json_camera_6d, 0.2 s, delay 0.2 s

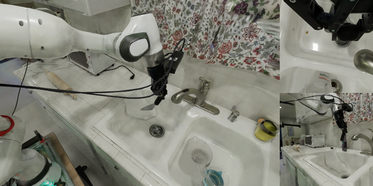R 109 8 648, 30 78 54, 44 -62 65, 35. Camera 687, 0 -71 -70
{"arm": {"position": [0.109, 0.008, 0.648], "rotation": [-0.847, -0.041, 0.530, 0.436, -0.622, 0.650], "gripper": 0.035}}

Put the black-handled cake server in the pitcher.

{"arm": {"position": [0.160, 0.035, 0.607], "rotation": [-0.804, 0.087, 0.588, 0.405, -0.643, 0.650], "gripper": 0.000}}
